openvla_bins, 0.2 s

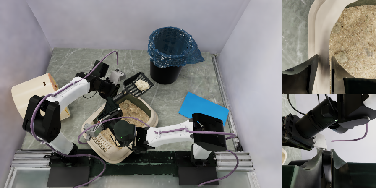R -137 29 775, -60 -70 40, 6 -54 -84, 11. L -146 20 973, 47 22 85, 66 55 -51, 21. Camera 965, 3 -51 -86

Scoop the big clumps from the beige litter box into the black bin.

140 99 126 124 127 135 0 128 128 128 128 128 128 36
